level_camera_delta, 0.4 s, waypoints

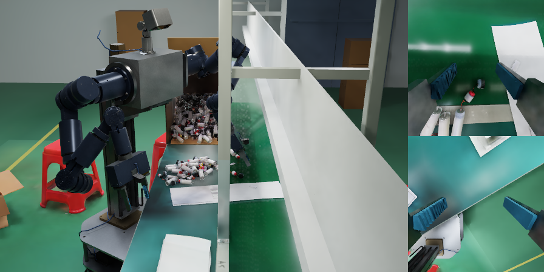R -233 736 1351, 24 96 -15, -55 1 -84, 91. L 194 767 1778, 51 86 -9, -4 -8 -100, 61. Camera 842, 0 34 94, 100 0 0

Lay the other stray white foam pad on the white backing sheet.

R500499498500500500500 L467512595507438504499
